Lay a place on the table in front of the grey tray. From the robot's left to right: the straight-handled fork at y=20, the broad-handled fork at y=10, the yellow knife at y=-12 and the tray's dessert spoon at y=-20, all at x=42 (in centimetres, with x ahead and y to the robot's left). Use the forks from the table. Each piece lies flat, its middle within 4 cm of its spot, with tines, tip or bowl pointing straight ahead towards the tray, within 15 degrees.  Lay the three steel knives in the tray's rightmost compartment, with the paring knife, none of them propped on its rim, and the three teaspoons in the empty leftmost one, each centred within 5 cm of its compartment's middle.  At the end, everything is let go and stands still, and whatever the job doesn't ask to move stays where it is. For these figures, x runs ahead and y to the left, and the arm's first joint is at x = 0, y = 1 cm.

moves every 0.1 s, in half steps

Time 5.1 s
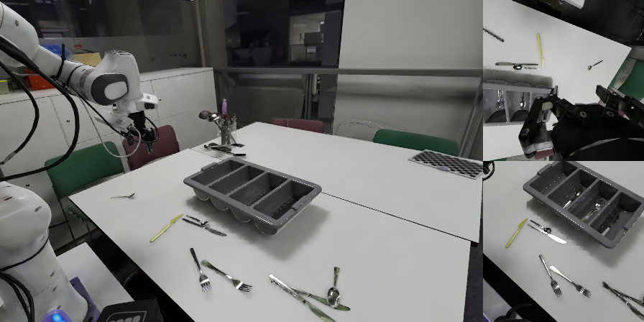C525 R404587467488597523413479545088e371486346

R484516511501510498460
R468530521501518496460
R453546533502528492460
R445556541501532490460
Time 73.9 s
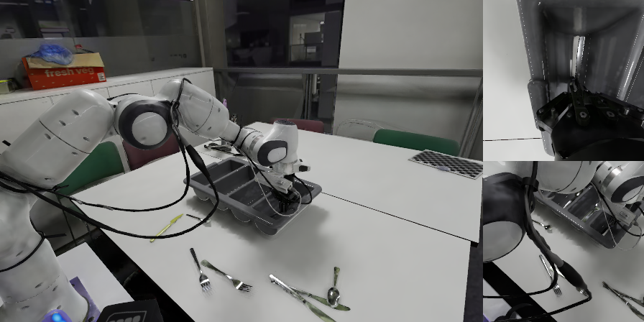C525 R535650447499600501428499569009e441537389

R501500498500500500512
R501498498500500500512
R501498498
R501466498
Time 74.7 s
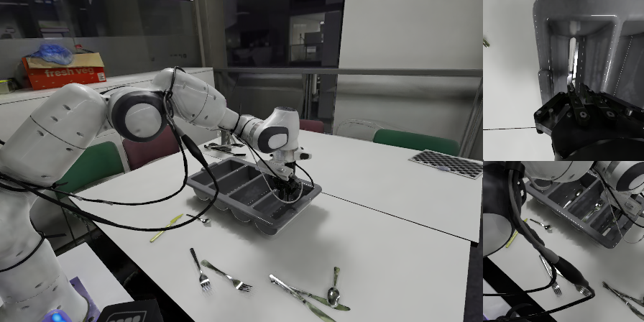C525 R536636449500600502428498569021e439531388

R439408499500512500500
R411454501498516499500
R391484498498522499500
R387498499499524497500
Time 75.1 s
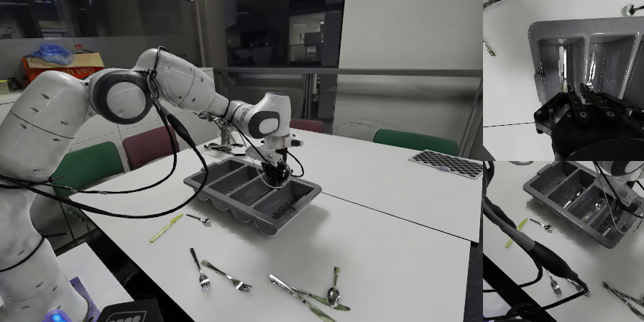C525 R527627451498600502432497573021e433521387

R390500496500524494500
R391498492500526494500
R392494490501526492500
R394492491502526492500
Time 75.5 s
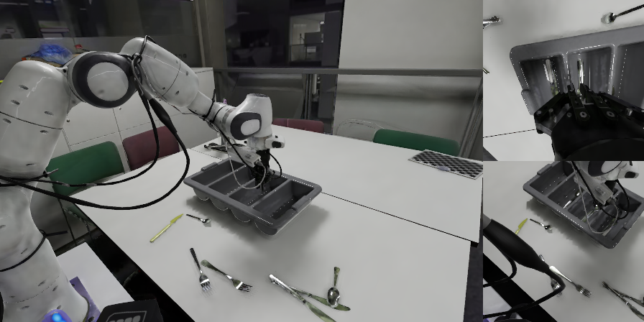C525 R512628453499600502439498579021e425513387

R394490491502526492500
R394490491502526492500
R396492491502526492500
R396492491503526490500
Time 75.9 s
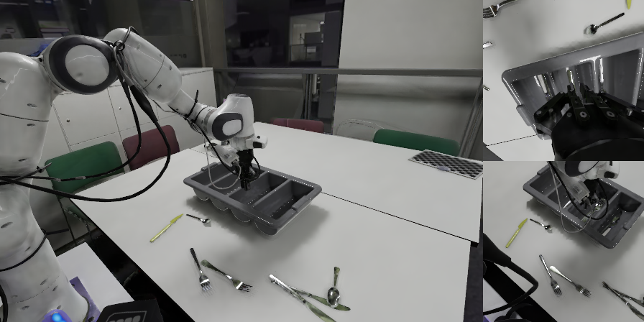C525 R498627455501600503448498585021e417506385

R397492492503526490500
R397492492503526490500
R399490492503524490500
R402490491501524490500
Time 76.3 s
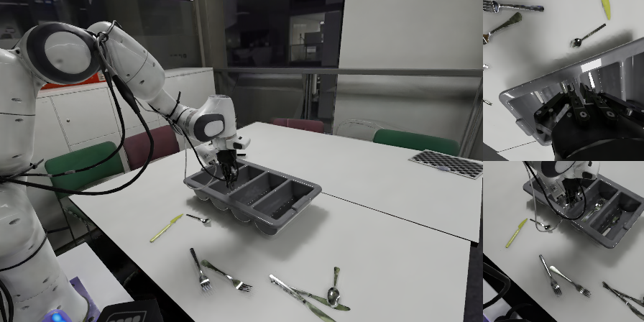C525 R484627457502600503458498591021e409500384

R403490489501524490500
R404492490501524490500
R404492490501524490500
R406494490501524490500
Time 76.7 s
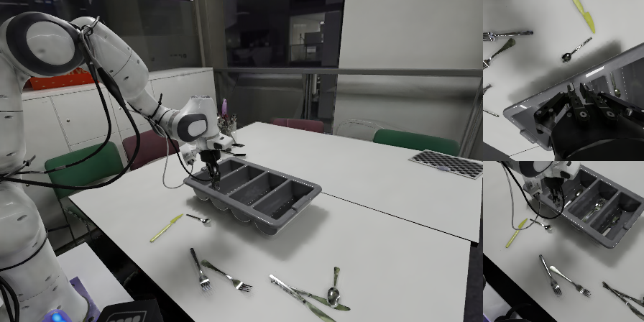C525 R469626458504600503468499595021e402497382

R406494492502524488500
R408500493504524489500
R410508494504524489500
R414522493503524490500
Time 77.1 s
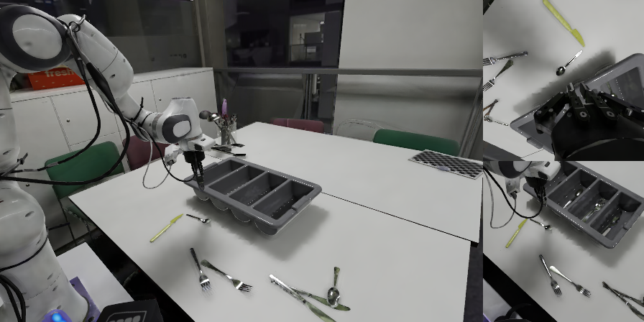C525 R456627459506600502478500598021e397494380

R420534493503524490500
R446528493503518490500
R456534492503516490500
R466536493504516493500
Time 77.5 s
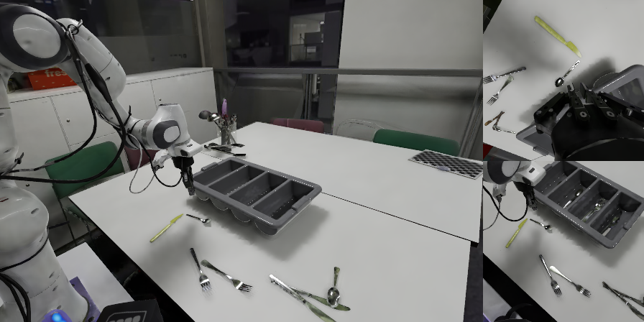C525 R446632459508600501487501599021e394494381

R470538496504516493500
R478534497504512493500
R482534498504510493500
R485530499504508495500
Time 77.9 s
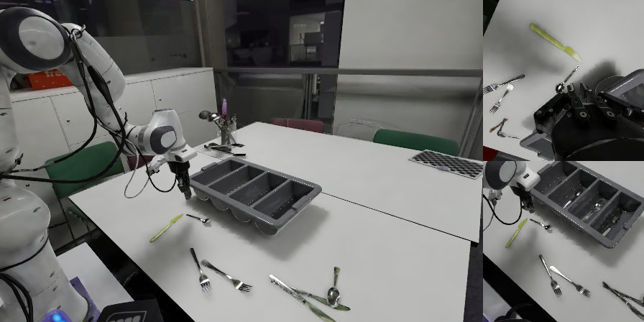C525 R443636459510600500492500600021e394495383

R487528500504508495500
R489526501502506494500
R489526501502506494500
R489524501504506495500
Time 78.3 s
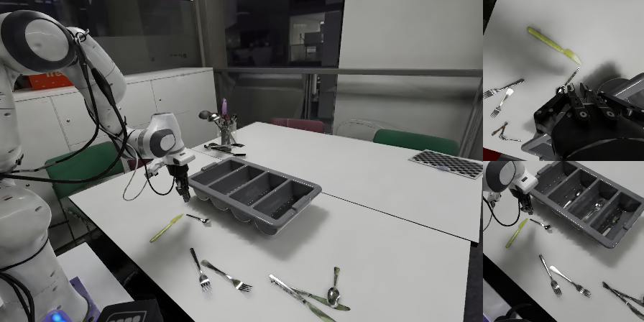C525 R441639459510600500495501600021e395495384

R489524501504506495500
R492520499504504495500
R494516498504504495500
R496512499504502495500
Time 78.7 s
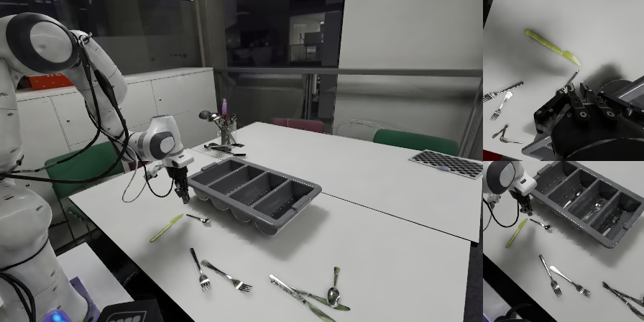C525 R440641460510599500497501600021e395496386

R496508499504502495500
R496506499504502495500
R496506499504502495500
R495506496
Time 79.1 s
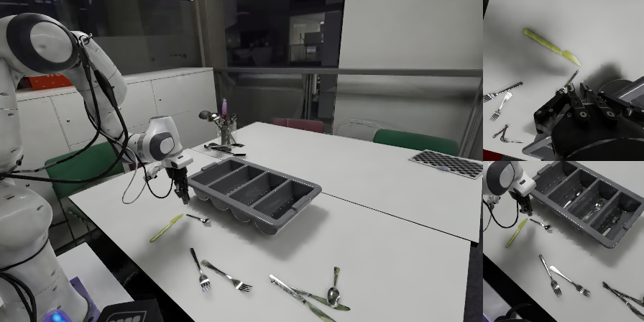C525 R440642460512599500497500600021e395496386

R497504497
hold
hold
hold
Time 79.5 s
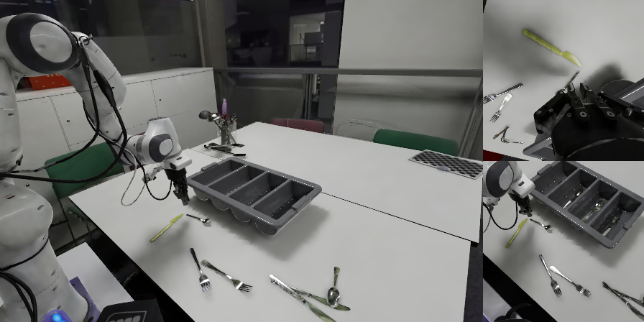C525 R440642459512599501498499600021e394496386

hold
hold
R503522505500498500523
R508546509500496500523
R508546509500496500521
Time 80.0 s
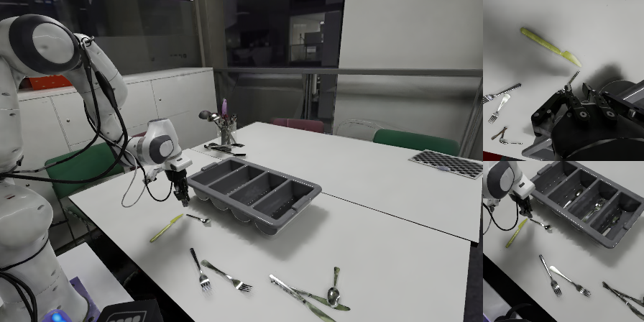C525 R440645459513599502497499600038e395497388

R508558509500496500511
R511556512
R512552514
R511546516498496499500
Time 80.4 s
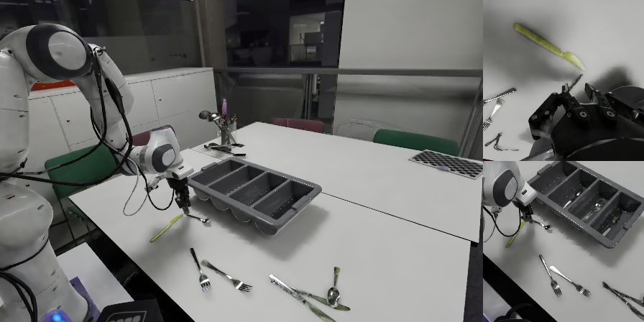C525 R440652459512599502496499600044e397501392

R511540516
R510534516
R510530514
R508528513
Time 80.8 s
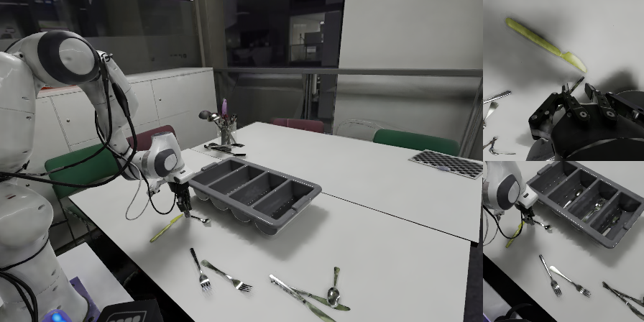C525 R440656460512599502495499600044e399504396

R509520511
R509520511
R509522511
R507518511
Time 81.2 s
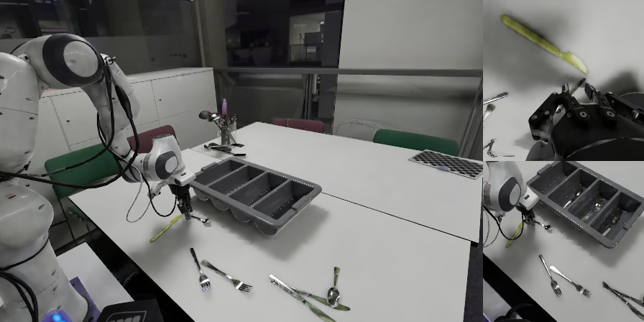C525 R441659460512599502494499600044e399505397

R507514511
R507510511
R507506511
R507506511
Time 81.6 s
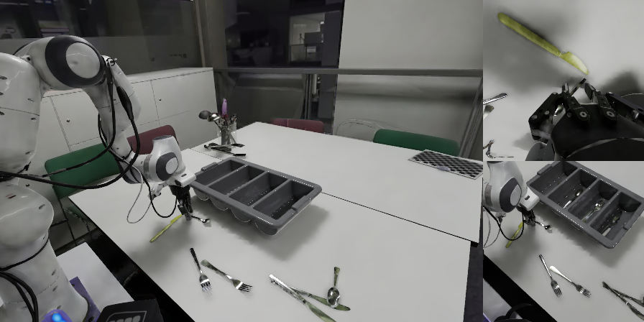C525 R441660460513599502494499600044e400506398

R505506510
R504504506
R501504503
hold
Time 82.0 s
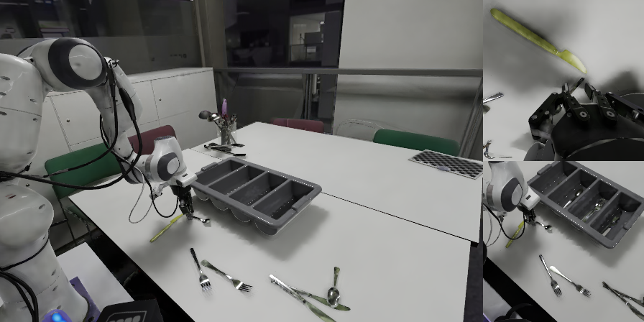C525 R441660461513599502494499600044e400507399

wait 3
R499496497
R499496497
R499496497
R499496497
R499496497
R499496497499500502460
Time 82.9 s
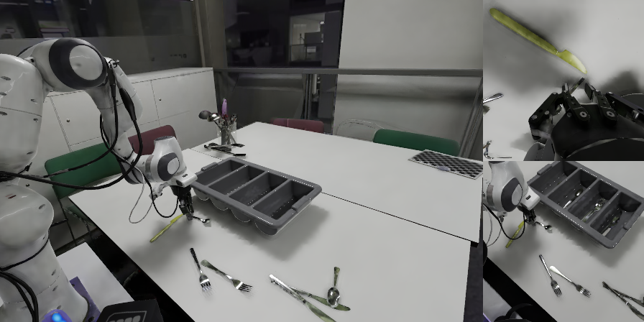C525 R441661461513599502494499600043e400507399

R499496497499500502460
R499496497499500502460
R499496497499500502469
R501498498500500500480
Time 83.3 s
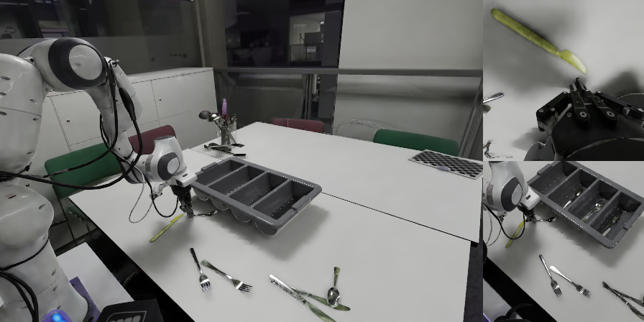C525 R441660461513599501494499600009e400507399

R498498499500500500490
R500498500500500500493
R500498500500500500493
R500500500500500500493
R500500500
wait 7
R485476482
R469452467
